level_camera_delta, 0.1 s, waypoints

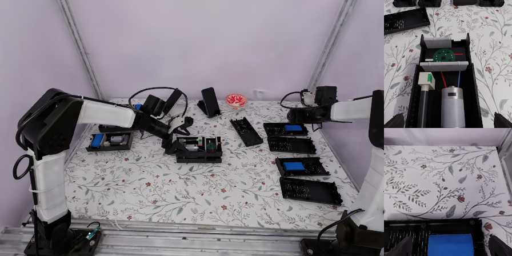R 469 555 688, 1 65 76, 100 0 -1, 81. L -29 552 530, 81 59 1, -2 4 -100, 93. Camera 643, -1 67 74, 100 1 0

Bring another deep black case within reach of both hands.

R500481501502500499499 L443479486502478500501
